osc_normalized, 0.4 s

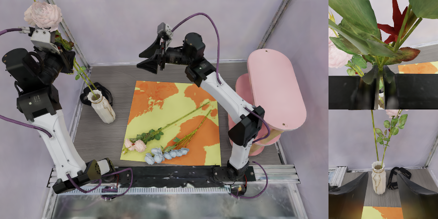R 341 109 459, 7 99 13, 100 -7 -1, 49. L 326 346 518, 98 -16 -7, -17 -98 -9, 3. Camera -156 13 955, 49 2 -87, -1 -100 -3

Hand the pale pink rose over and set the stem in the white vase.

[0.000, 0.000, 0.002, 0.000, 0.000, 0.000, -0.16, -0.001, 0.001, -0.005, 0.001, 0.000, -0.006, 1.00]
